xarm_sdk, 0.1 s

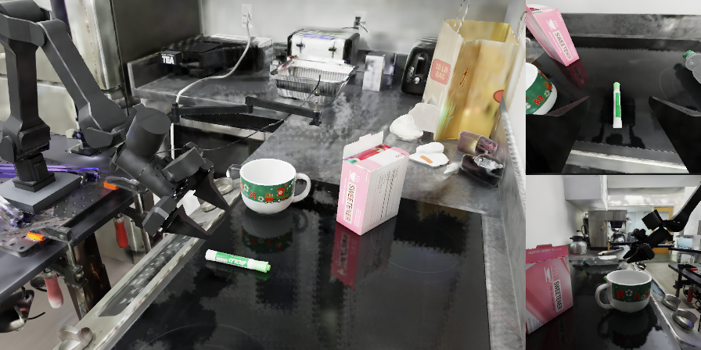R 485 -32 94, 82 8 -57, 10 -100 -1, 85. Camera 800 -556 518, -34 81 -48, 92 39 0
arm.set_servo_cartesian([484.8, -32.2, 94.1, -179.3, -55.4, 5.0])
arm.set_gripper_position(844)

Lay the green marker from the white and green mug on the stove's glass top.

arm.set_servo_cartesian([484.7, -31.9, 99.1, -179.5, -55.6, 5.2])
arm.set_gripper_position(848)
